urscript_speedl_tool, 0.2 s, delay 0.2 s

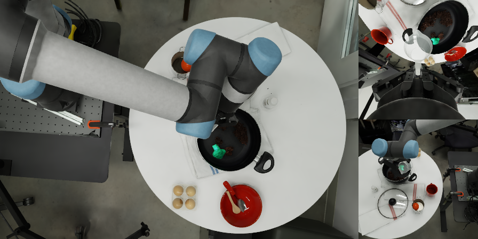R 85 761 55, -32 84 -43, 81 1 -59, 12. Camera 1058, 0 100 8, 100 0 0

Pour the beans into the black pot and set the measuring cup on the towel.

speedl(in_tool([0.003, 0.004, 0.000, 0.00, -0.02, 0.03]), a=5)
rq_move(255)
